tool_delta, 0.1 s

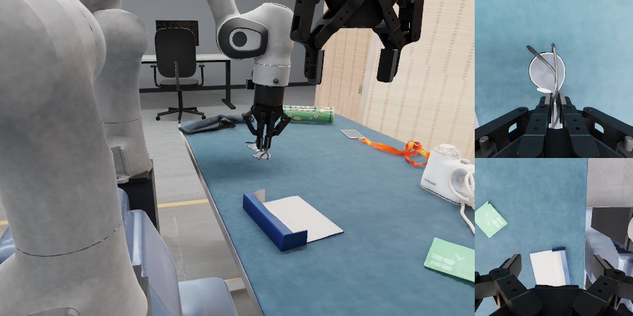R 132 51 387, 0 100 -1, -97 -1 -24, 85. L 70 280 815, -7 100 -1, 98 7 17, 9. Camera 353, 0 37 93, 100 0 0

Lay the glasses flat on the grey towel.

L539497475499499512491
